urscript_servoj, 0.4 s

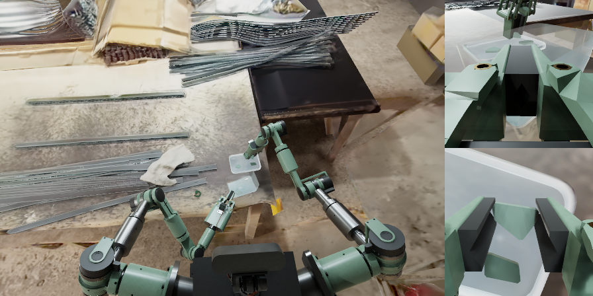R joints 157 -95 -85 -41 6 89 -5, 660 -135 32, 23 10 -97, 38 -93 0, 28. L joints 24 92 49 -99 27 104 -138, 415 -3 79, 85 -51 -12, -51 -86 1, 0. Camera -117 48 1321, 55 -1 -84, -6 -100 -2
servoj([2.7320, -1.6528, -1.4876, -0.7102, 0.0979, 1.5620, -0.0820]) # right
rq_move(159) # right
servoj([0.4214, 1.6130, 0.8510, -1.7316, 0.4688, 1.8204, -2.4172]) # left
rq_move(255) # left

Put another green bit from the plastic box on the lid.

servoj([2.7278, -1.6536, -1.4878, -0.7160, 0.0959, 1.5646, -0.0791]) # right
rq_move(108) # right
servoj([0.4212, 1.6130, 0.8509, -1.7327, 0.4685, 1.8205, -2.4167]) # left
